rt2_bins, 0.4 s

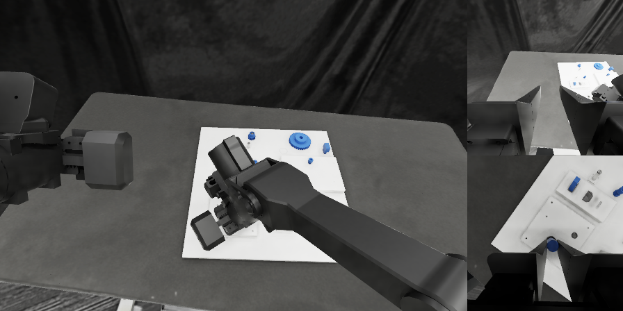R 375 43 48, 28 22 -94, 61 -79 0, 13. L 351 249 283, 77 0 -63, 1 -100 1, 30. Camera 143 35 547, 62 3 -78, 8 -100 2

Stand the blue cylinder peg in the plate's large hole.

0 129 128 126 128 128 128 233 128 128 128 128 128 128 167
